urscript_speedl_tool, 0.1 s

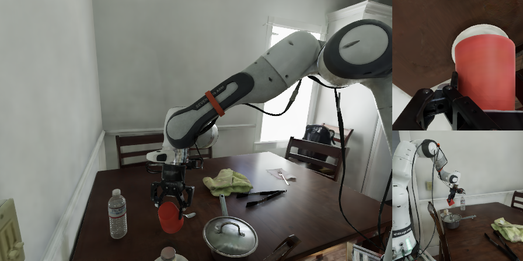R -71 400 536, -5 96 -28, 97 -1 -23, 68. Camera 590, 1 22 98, 100 -3 0

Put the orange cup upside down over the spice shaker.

speedl(in_tool([-0.107, 0.020, 0.065, -0.11, -1.03, -0.18]), a=5)
rq_move(174)
